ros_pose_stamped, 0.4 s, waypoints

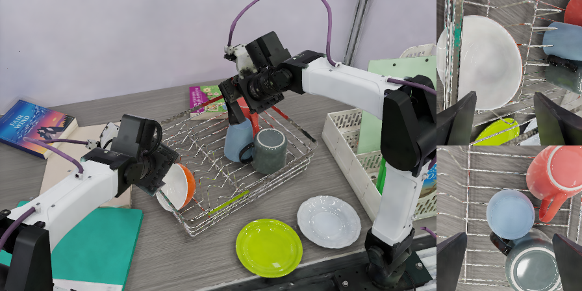R 407 -110 186, 62 29 -73, 43 -90 0, 83. L 290 106 160, 67 -26 -70, 41 -65 64, 54. Camera -348 148 890, 67 -17 -72, -24 -97 0
right_pose: {position: {x: 0.4074, y: -0.1102, z: 0.1859}, orientation: {x: -0.907, y: -0.205, z: -0.358, w: 0.080}}
right_gripper: {position: 0.0826}
left_pose: {position: {x: 0.2904, y: 0.1061, z: 0.1599}, orientation: {x: 0.862, y: 0.326, z: 0.289, w: 0.261}}
left_gripper: {position: 0.0542}

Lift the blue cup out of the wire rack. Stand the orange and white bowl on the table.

right_gripper: {position: 0.0819}
left_pose: {position: {x: 0.3113, y: 0.0993, z: 0.1689}, orientation: {x: 0.860, y: 0.305, z: 0.289, w: 0.288}}
left_gripper: {position: 0.0544}
